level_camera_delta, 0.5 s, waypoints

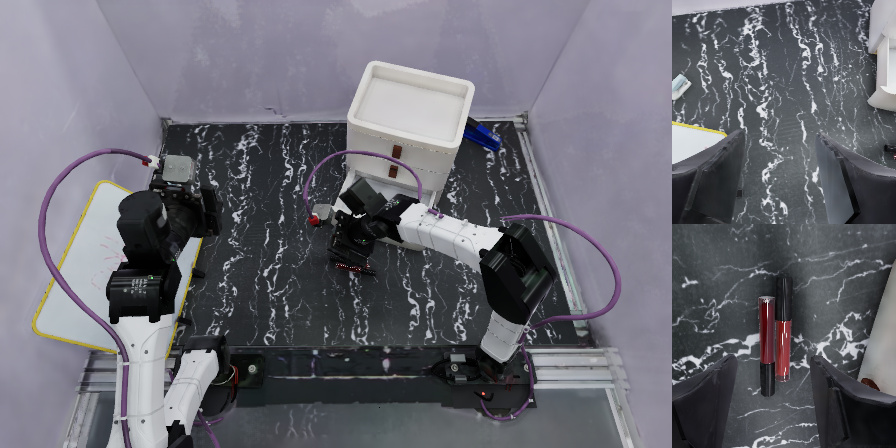R 25 893 437, -50 86 11, 22 0 97, 54. L -257 652 427, 13 31 94, 99 0 -14, 54. Camera 975, -1 87 50, 100 1 0

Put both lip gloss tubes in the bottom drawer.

R506542499500501499500 L499500500500499500501
